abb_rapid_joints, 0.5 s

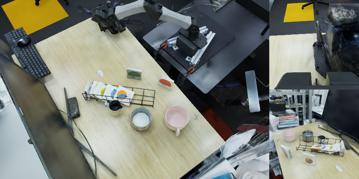R joints -46 158 133 -33 36 44, 365 -488 13, -13 -72 -68, -98 19 -1, 2. Camera 942 470 1245, -30 -33 -89, -74 67 0
MoveAbsJ [-46.0,157.8,132.8,-33.4,36.5,44.5], vmax, fine, tool0;
g_MoveTo 2.1;

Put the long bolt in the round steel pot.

MoveAbsJ [-43.2,142.6,116.3,-24.4,35.6,41.6], vmax, fine, tool0;
g_MoveTo 0.0;
